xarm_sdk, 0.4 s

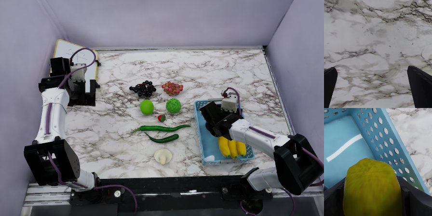R 278 -275 85, 63 -57 -53, -44 -82 36, 54. L 333 356 173, 45 -2 -89, -3 -100 1, 89. Camera -145 47 964, 49 -2 -87, -3 -100 0
right.set_servo_cartesian([278.1, -274.7, 84.7, 145.6, -50.0, -0.6])
right.set_gripper_position(511)
left.set_servo_cartesian([332.6, 355.6, 173.1, 179.6, -27.1, -1.3])
left.set_gripper_position(850)

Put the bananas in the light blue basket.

right.set_servo_cartesian([276.4, -278.2, 86.8, 144.5, -49.7, -0.1])
right.set_gripper_position(127)
left.set_servo_cartesian([332.6, 355.5, 173.1, 179.6, -27.1, -1.4])
